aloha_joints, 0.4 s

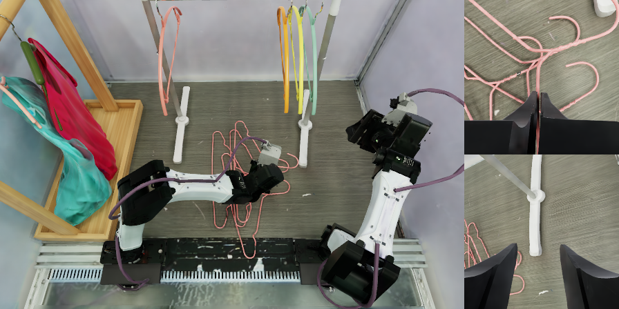R joints -31 55 55 -31 -28 7, 291 -377 258, 88 2 -47, -16 -93 -34, 49. L joints -71 111 71 -6 -35 -31, 236 -116 80, 72 -35 -60, -43 -90 1, 3. Camera -169 -21 941, 49 1 -87, 0 -100 -1
[-1.242, 1.938, 1.240, -0.104, -0.602, -0.539, 0.04, -0.536, 0.969, 0.953, -0.533, -0.491, 0.122, 0.56]

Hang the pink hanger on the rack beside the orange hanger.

[-1.284, 1.717, 1.152, -0.024, -0.597, -0.584, 0.00, -0.536, 0.969, 0.953, -0.533, -0.491, 0.122, 0.58]
